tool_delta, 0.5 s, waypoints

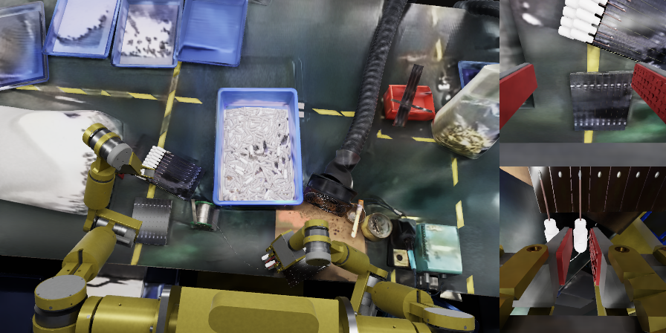R 92 1239 92, -28 94 -19, 47 -4 -88, 17. L -365 1137 363, 0 100 1, 99 0 -10, 83. Camera 1268, 2 94 34, 100 -2 0

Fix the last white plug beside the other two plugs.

R497501487500499501501
